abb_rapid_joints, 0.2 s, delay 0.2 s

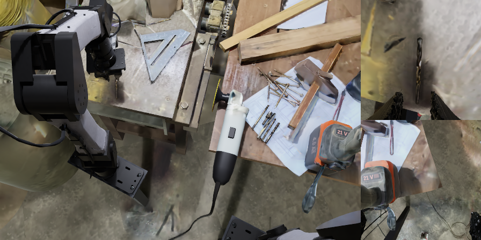R joints -41 90 110 -89 -17 -37, 273 -394 302, 44 2 -90, -1 -100 -2, 94. L joints 27 92 56 -53 0 -8, 233 350 43, 0 0 -100, 56 -83 0, 28. Camera -70 -31 801, 33 17 -93, 46 -89 0
T_ROB_R: MoveAbsJ [-40.9,90.4,110.0,-89.5,-17.4,-37.2], vmax, fine, tool0;
T_ROB_R: g_MoveTo 94.0;
T_ROB_L: MoveAbsJ [27.3,92.2,55.6,-53.2,-0.2,-7.7], vmax, fine, tool0;
T_ROB_L: g_MoveTo 28.1;

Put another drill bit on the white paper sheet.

T_ROB_L: MoveAbsJ [27.4,94.5,53.0,-48.8,-0.3,-6.0], vmax, fine, tool0;
T_ROB_L: g_MoveTo 28.9;
